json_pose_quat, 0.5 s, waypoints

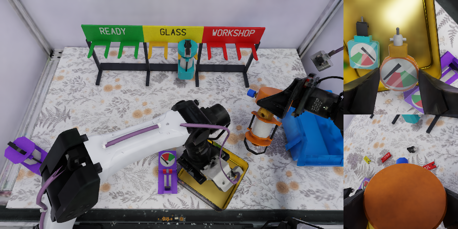R 345 -262 232, 67 68 -30, 53 -72 -45, 87. L 195 -80 84, -33 -33 -88, -66 75 -4, 56. Camera 14 7 708, 50 0 -87, 1 -100 1
{"right": {"position": [0.345, -0.262, 0.232], "rotation": [0.354, -0.798, -0.123, -0.472], "gripper": 0.087}, "left": {"position": [0.195, -0.080, 0.084], "rotation": [0.217, 0.336, -0.911, 0.102], "gripper": 0.056}}

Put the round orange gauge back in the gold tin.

{"right": {"position": [0.345, -0.262, 0.233], "rotation": [0.355, -0.798, -0.124, -0.472], "gripper": 0.047}, "left": {"position": [0.185, -0.078, 0.087], "rotation": [0.244, 0.336, -0.905, 0.089], "gripper": 0.015}}
